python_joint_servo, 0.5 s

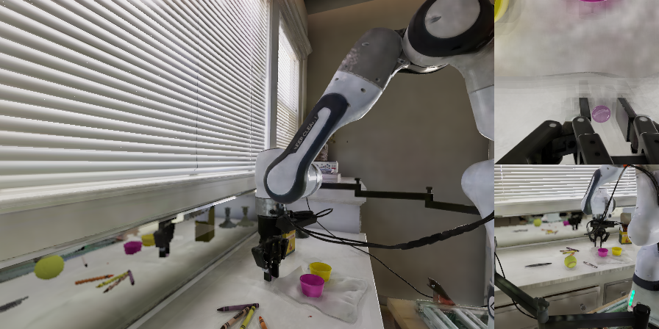R joints 5 14 -22 -136 9 148 11, 481 -145 16, -3 1 -100, 56 83 -1, 30. Camera 425 517 330, 19 -98 -2, -98 -19 1
arm.servo_j([0.095, 0.248, -0.375, -2.366, 0.162, 2.576, 0.194])
arm.gripper.move(0.030)

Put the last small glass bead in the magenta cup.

arm.servo_j([0.091, 0.262, -0.371, -2.370, 0.171, 2.617, 0.187])
